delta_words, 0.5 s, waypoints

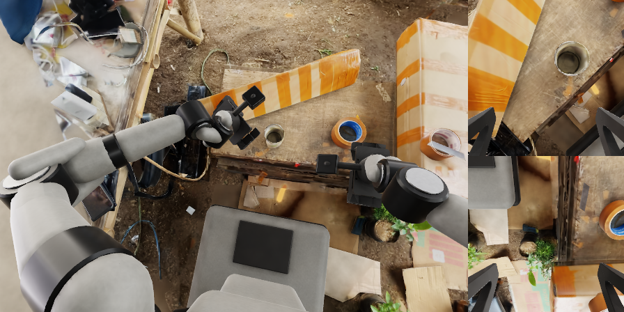R 231 626 100, 1 100 1, 18 -1 98, 89. L -34 683 274, 38 87 33, 60 4 -80, 89. Camera 919, -9 96 25, 100 10 0

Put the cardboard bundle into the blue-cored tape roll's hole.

L left 137 up 140 away 42 tipaway 12 ccw 26 tipright 6 open 1
